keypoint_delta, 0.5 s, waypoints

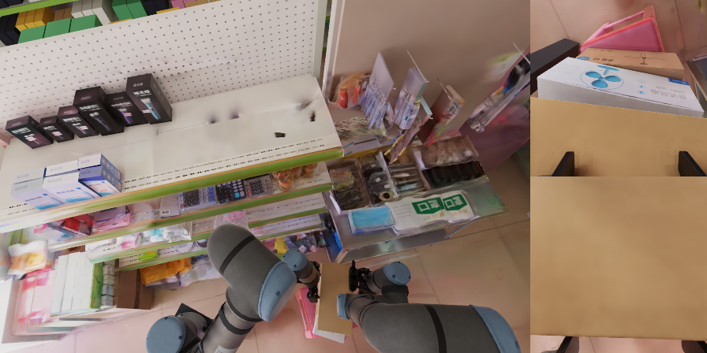R 244 1322 121, -30 95 -9, 16 14 98, 88. L 104 1323 141, 32 93 -19, 15 15 98, 88. Camera 868, -8 89 44, 100 9 0

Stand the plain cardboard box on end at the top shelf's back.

R482462509502508509496496511 L488461503503495515506508513
